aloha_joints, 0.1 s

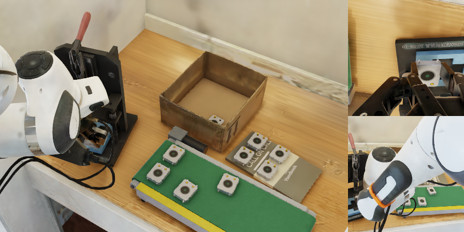R joints 6 21 8 -134 -24 171 22, 560 179 90, 29 8 -95, -27 96 0, 37. Camera 149 -369 899, 54 40 -74, 59 -81 0
[0.113, 0.364, 0.143, -2.336, -0.418, 2.992, 0.383, 0.42]

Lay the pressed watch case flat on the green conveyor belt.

[-0.105, 0.275, 0.235, -2.402, -0.292, 2.976, 0.195, 0.23]
